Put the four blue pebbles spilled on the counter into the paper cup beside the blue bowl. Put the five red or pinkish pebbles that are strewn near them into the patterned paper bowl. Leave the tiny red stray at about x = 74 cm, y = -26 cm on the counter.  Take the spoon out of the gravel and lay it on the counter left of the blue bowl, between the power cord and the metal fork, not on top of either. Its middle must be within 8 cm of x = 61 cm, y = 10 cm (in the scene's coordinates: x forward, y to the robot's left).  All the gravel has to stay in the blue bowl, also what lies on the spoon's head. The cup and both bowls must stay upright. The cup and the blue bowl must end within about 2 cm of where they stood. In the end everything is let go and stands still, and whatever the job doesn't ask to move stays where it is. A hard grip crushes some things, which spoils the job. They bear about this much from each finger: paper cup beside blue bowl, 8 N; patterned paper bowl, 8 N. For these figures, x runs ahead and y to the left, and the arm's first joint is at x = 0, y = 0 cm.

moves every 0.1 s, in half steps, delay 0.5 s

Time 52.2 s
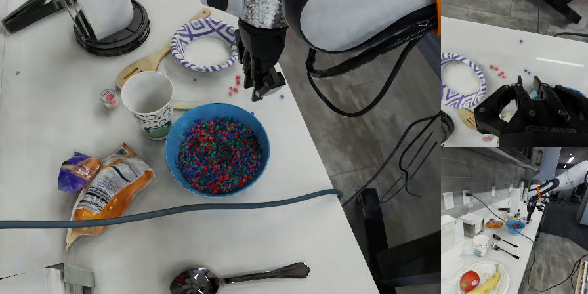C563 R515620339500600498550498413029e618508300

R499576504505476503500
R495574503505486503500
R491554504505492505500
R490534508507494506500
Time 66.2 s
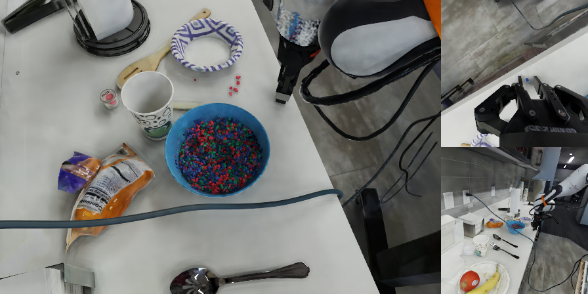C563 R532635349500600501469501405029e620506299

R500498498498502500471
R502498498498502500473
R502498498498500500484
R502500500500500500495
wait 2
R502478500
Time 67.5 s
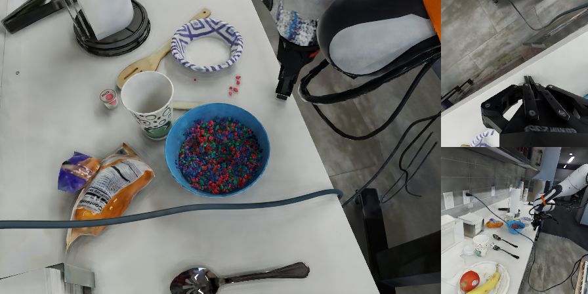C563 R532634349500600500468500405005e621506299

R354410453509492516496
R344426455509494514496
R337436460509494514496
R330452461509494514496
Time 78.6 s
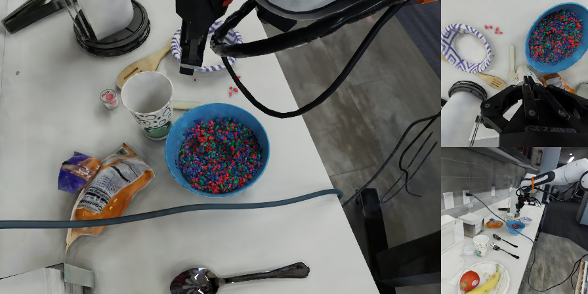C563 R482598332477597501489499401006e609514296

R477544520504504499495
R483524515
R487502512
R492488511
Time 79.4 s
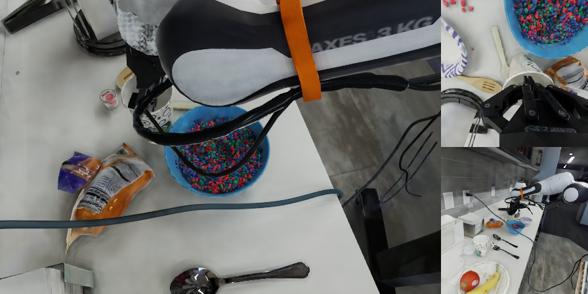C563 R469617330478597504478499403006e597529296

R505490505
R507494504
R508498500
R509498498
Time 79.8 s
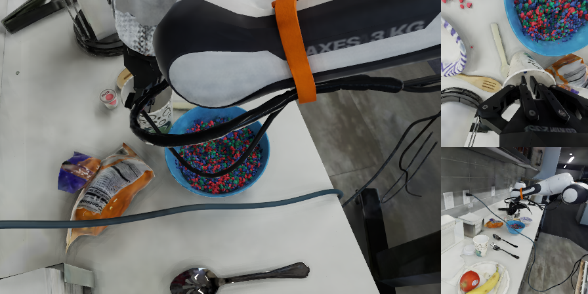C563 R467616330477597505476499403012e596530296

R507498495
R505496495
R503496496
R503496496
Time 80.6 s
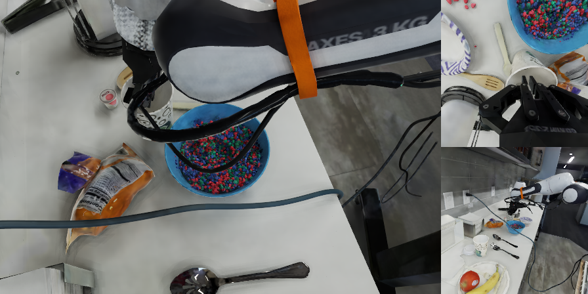C563 R468615331477597506476500403012e596530296

hold
hold
hold
hold
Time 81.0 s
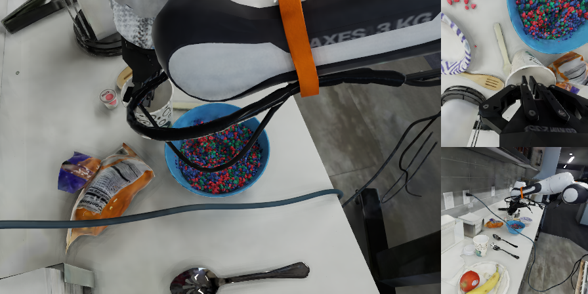C563 R468614331477597505476500403012e596529296

hold
hold
hold
hold
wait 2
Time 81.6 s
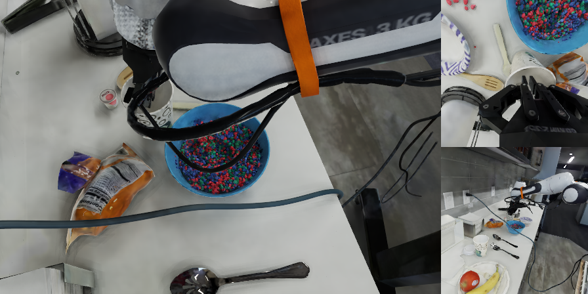C563 R468615331478597505476499403012e597529296

hold
R502484500
R506464499
R515428497
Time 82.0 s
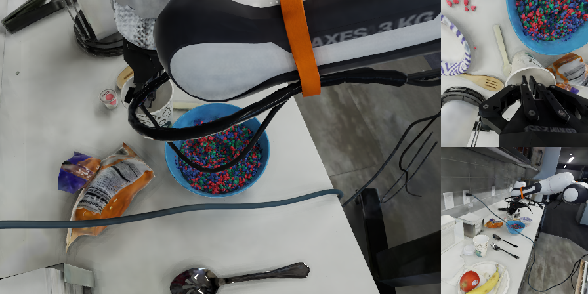C563 R468614331478597505476499403012e597529296

R526398493
R539402498499514496500
R546418505499528494500
R555458520498554491510
R559492531497572487510
R562516535495586487513
R560524537495590487505
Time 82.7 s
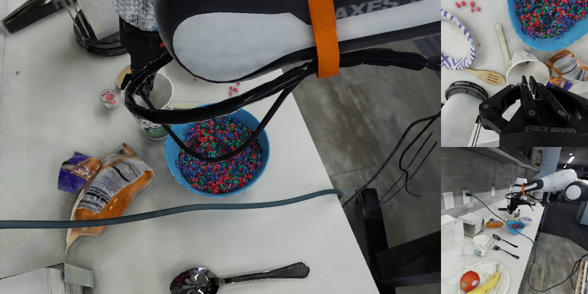C563 R470602331476597505475499403012e600524295

R560530537494592489508
R560532535492594488500
R559540531491594492500
R557546528489592494500
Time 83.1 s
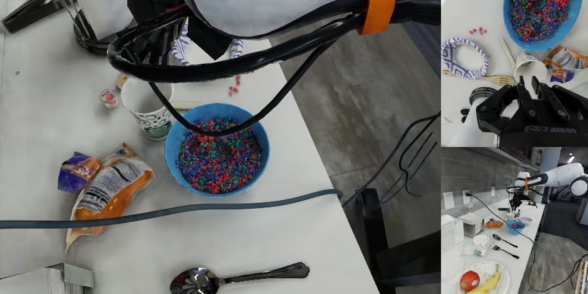C563 R477596334482598508451498413023e604519294

R557554522487592495500
R557556520486590497500
R555556520486590499500
R554556517485590501500
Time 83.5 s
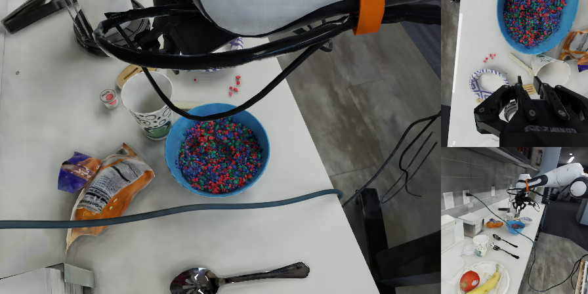C563 R487602341494599511413500450030e604519293

R546564516487584505500
R538572514488576508500
R523580507492554507500
R510584500495536505500
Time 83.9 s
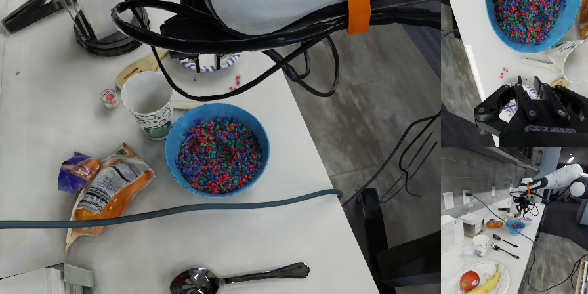C563 R496610346500600508401501488030e604519294

R496570497497520505500
R484556497499510506500
R480532498501506506500
R476516499501504506500
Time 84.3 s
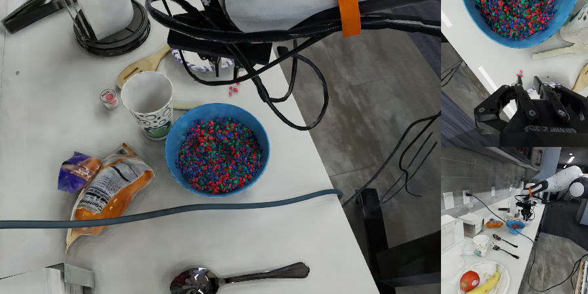C563 R504620350503600502404502529030e604519294

R476504499499504506500
R476500499499504506500
R477500501499504504500
R477500501
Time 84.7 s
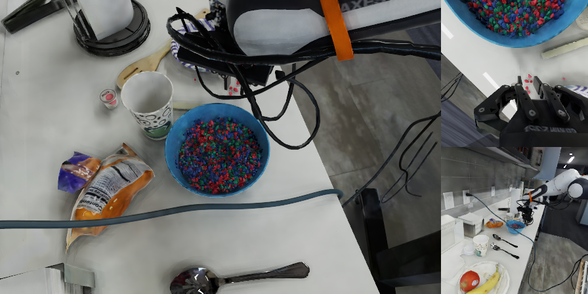C563 R508631350503600500408502538030e603520295

R479500502
R481502504
R487504505
R491504504
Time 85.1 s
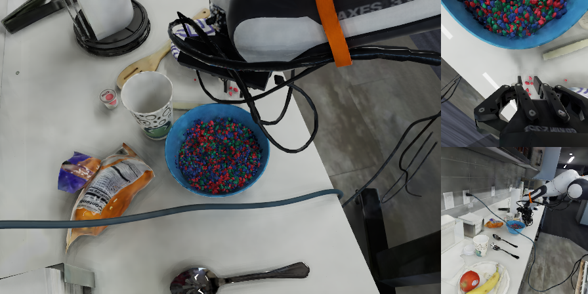C563 R507632349502600500408502539030e603520294

R497504504
hold
hold
R502496498
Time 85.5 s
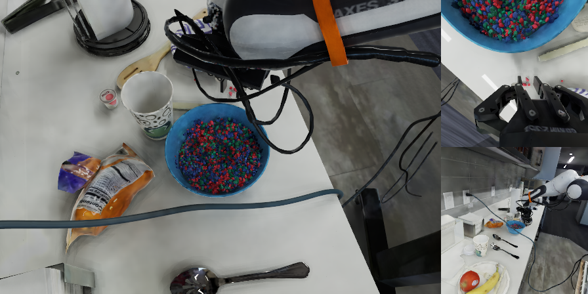C563 R505631349500600499408501540030e602521294

R502496498
R505498497
R505498497
R505498497
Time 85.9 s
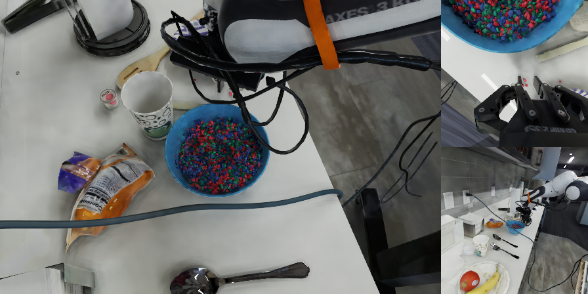C563 R504632349500600500408500540030e601522294

R505498497
R505498497
R504498499
R502498498
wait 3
R502500498500500502495
R502504498500500502495
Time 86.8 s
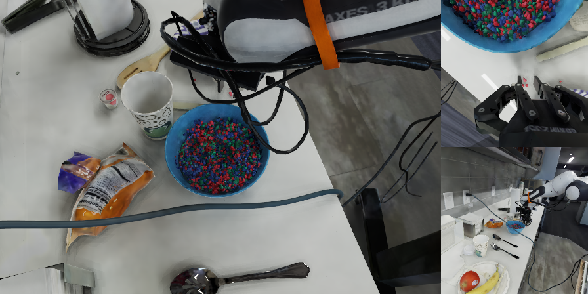C563 R504632349501600500408501540030e601522294

R502506498
R502510498
R502512498
R502514498
R500514498
R500516500
R500516500
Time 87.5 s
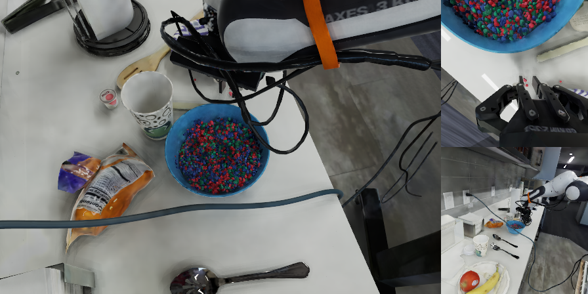C563 R505632349501600500408501540025e601522294

R500516500
R498514500
R498514500
R496514501
R496512501
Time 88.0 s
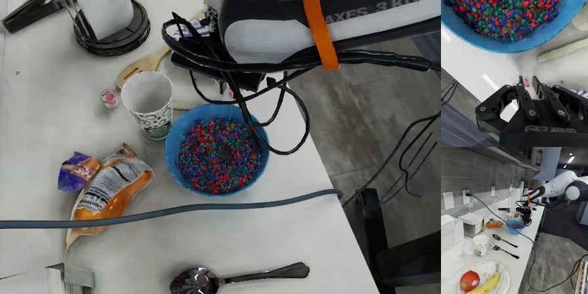C563 R505633349501600500409501540025e601522294

R496512499
R496508499
R496506499
hold
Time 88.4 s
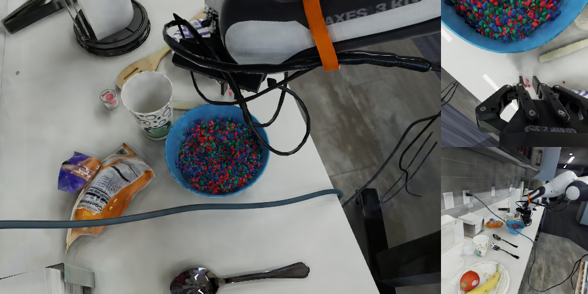C563 R505633349501600499409501541025e601522294

hold
hold
hold
R500502502
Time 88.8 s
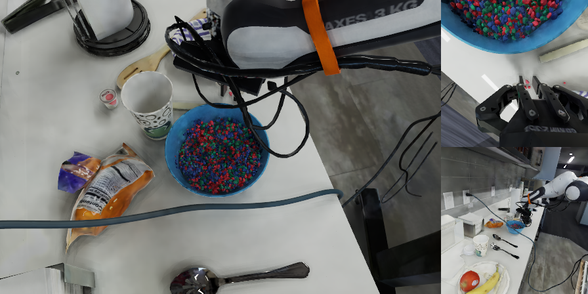C563 R505635349500600500409500541025e601522294

R500504502
hold
hold
hold
hold
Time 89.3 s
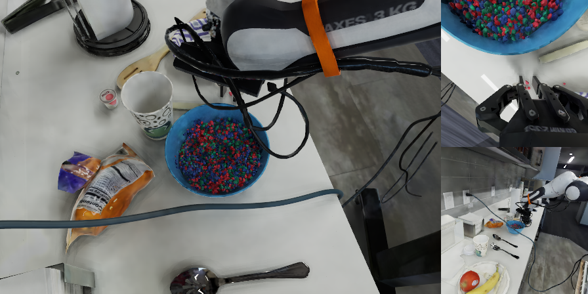C563 R505635349500600500408500540025e601522294

R498500500500500500475
R498500500500500500475
R498500500500500500477
R500500500500500500488
R500502500500500500494
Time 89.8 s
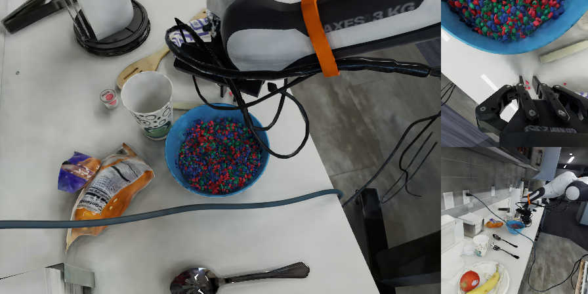C563 R505635349500600500408500540025e601522294

R500502500500500500494
R500482500500500500494
R500462500
R496426507500496500494
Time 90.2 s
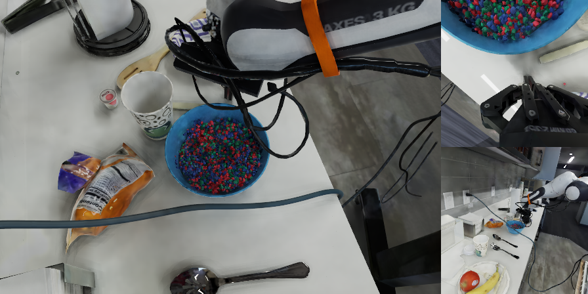C563 R505635349500600500408500540007e601522294

R497394516502492500494
R493396543504474501494
R490410569508460500494
R483442599512446500494
R478470614514436503494
R473502611512438502494
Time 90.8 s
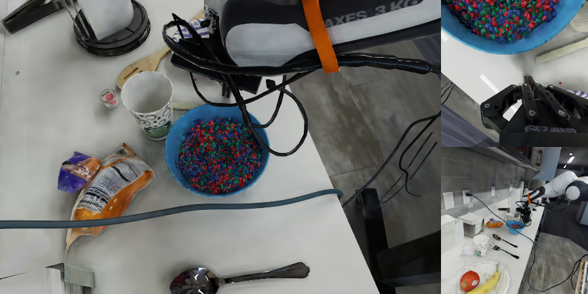C563 R503632349498600500408498539007e601522294

R469524602512442502494
R471554572510458500494
R472572545508472500494
R477566520506484499494
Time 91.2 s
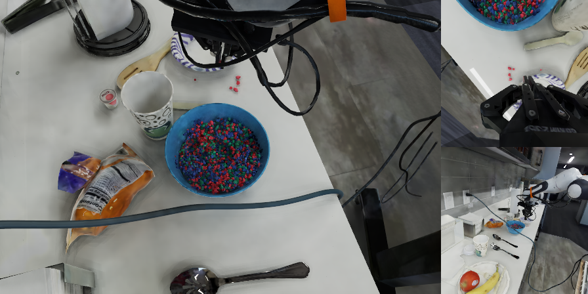C563 R499619361493600503402492516007e603522299

R480552508504492499494
R485526503
R487504503
R491492504502498500514
